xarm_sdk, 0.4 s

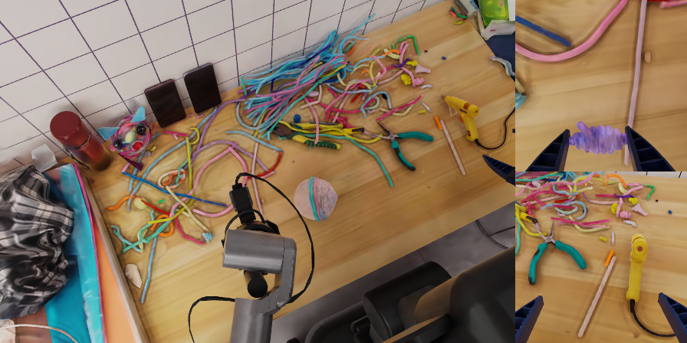R 240 -317 144, 79 21 -57, 23 -97 -3, 102. L 326 300 72, 31 -5 -95, -10 -99 2, 48. Camera 161 357 1073, 28 -13 -95, -43 -90 0
right.set_servo_cartesian([239.7, -316.7, 144.4, -176.6, -55.1, 10.5])
right.set_gripper_position(850)
left.set_servo_cartesian([325.5, 300.1, 71.8, 179.0, -18.4, -5.6])
left.set_gripper_position(398)

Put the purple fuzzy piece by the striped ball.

left.set_servo_cartesian([312.3, 203.3, 55.1, 179.9, -19.9, -35.3])
left.set_gripper_position(40)
